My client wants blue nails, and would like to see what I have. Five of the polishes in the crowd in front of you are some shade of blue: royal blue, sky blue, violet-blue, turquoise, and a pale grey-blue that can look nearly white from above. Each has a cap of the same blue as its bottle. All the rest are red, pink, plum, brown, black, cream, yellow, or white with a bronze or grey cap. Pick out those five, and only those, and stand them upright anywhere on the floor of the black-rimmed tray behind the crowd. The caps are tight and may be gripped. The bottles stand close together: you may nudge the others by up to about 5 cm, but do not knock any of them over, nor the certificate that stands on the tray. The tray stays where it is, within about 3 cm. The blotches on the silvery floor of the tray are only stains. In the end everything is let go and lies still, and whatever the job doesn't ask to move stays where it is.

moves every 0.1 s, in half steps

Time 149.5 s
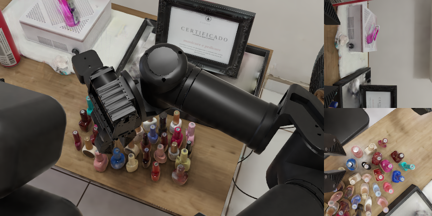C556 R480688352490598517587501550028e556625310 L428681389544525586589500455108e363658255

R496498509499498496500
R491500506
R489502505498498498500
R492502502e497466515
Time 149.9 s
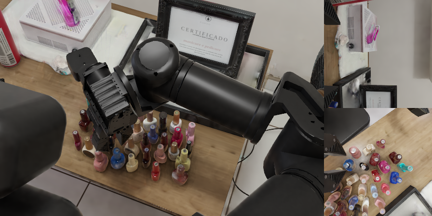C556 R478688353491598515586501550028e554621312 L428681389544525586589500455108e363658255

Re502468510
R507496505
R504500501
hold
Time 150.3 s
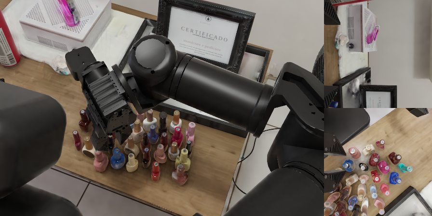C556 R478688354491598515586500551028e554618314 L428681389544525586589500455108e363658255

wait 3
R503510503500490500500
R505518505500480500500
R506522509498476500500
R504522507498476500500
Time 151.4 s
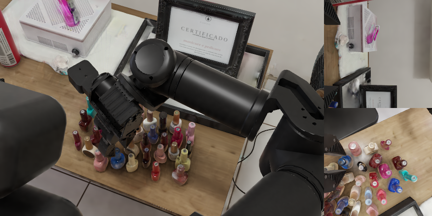C556 R480697355489598514576499565028e552622313 L428681389544525586589500455108e363658255

R498522498
R498518498
R496514499
R496512499
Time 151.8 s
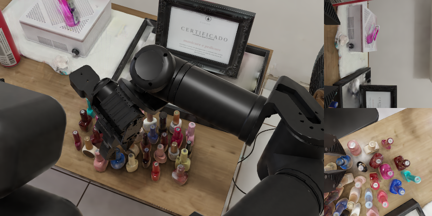C556 R480700355489598514576499565028e552624313 L428681389544525586589500455108e363658255

R496512499
R498512498
R498510498
R498506498
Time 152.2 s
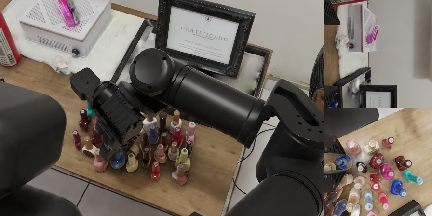C556 R480702355489598514576499565028e552625313 L428681389544525586589500455108e363658255

R498502498e500492502
Re500492502
hold
hold
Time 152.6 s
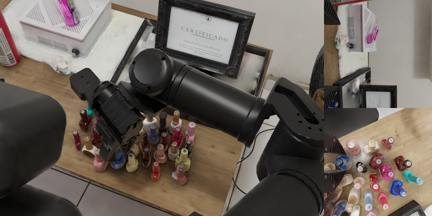C556 R479702355489598514576500565028e552625313 L428681389544525586589500455108e363658255

hold
hold
R498502498500500500479
R500500500500500500479
R500500500500500500485
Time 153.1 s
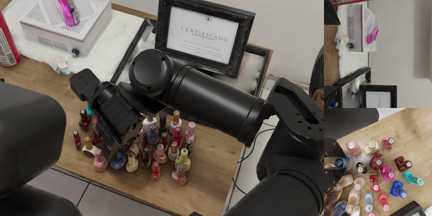C556 R479702355489598513576500565017e552625313 L428681389544525586589500455108e363658255

R500500502500500500491
R500500500500500500491
R500500500500500500491
R500484500
R500468500
R500436502
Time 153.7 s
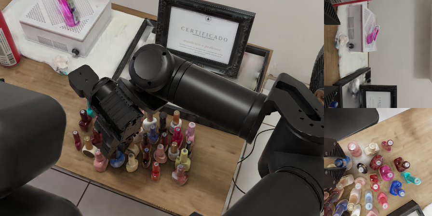C556 R479698354489599512576500565017e552621314 L428681389544525586589500455108e363658255

R501412504
R502392508
R502384508
R502428508
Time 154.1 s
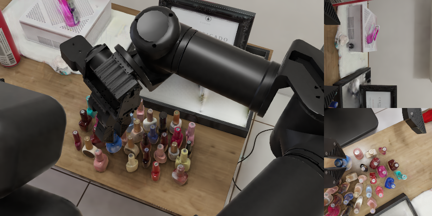C556 R479678355488599513576501565017e554609316 L428681389544525586589500455108e363658255

R502476508
hold
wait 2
R523500519500502500490
R544500539500504500490
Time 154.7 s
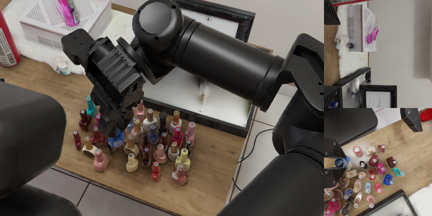C556 R482677357489599513576500565017e554607316 L428681389544525586589500455108e363658255

R555498553500508500490
R552500550500506500490
R555500551500506500490
R552500550500506502490
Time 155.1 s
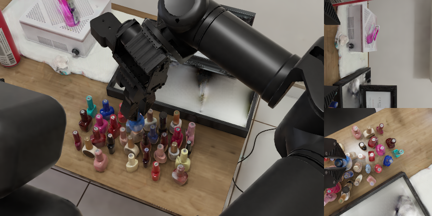C556 R492677366490599514578499563017e555608315 L428681389544525586589500455108e363658255

R552500550500506502490e502488500
R552500548498506500490e500482502
R559496550500506498490
R553496552500506500490
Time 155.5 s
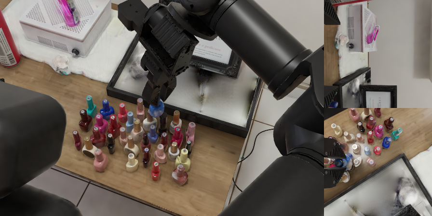C556 R503677376490599514580499560017e555606315 L428681389544525586589500455108e363658255

R548498549
R548498547500504502490
R552494550502506500490
R554498549502506498490
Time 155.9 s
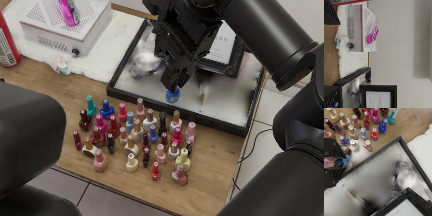C556 R515677387490598514582500557017e554603316 L428681389544525586589500455108e363658255

R552500548500504498490
R550504546500504500490e493458506
R554508549502506498490e489458507
R564510547501506496490
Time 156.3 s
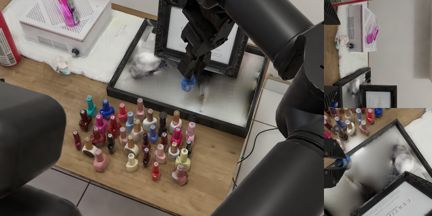C556 R524678397489598515584501554017e552597318 L428681389544525586589500455108e363658255

R544534533500506498490
R530556522
R519564512498504498490
R512542506
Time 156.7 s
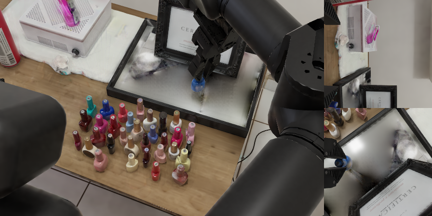C556 R530687402491598515585500552017e550600319 L428681389544525586589500455108e363658255

R502534502
R500536502
R502538498
R500532498
